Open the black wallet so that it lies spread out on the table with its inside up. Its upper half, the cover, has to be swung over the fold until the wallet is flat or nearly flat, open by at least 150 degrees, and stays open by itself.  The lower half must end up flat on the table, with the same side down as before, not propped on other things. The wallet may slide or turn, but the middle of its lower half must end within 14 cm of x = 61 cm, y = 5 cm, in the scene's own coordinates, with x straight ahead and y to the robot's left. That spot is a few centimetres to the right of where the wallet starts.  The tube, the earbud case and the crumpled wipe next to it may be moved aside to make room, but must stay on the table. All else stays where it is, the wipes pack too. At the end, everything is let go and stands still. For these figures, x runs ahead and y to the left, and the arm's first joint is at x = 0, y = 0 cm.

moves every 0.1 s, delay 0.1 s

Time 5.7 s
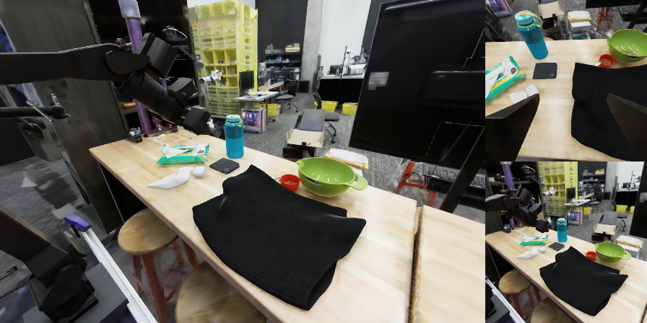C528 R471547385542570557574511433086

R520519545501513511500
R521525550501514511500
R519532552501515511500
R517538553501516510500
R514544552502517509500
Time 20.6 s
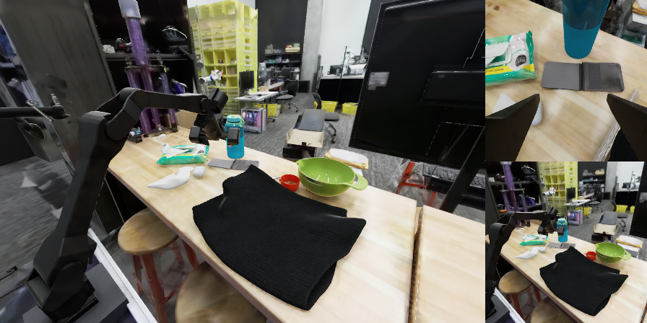C528 R474579428507578562599503486086

hold
hold
hold
hold
hold
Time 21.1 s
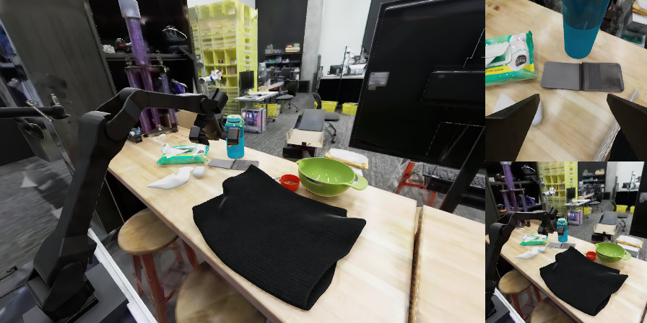C528 R474578428507578562599503486086

done
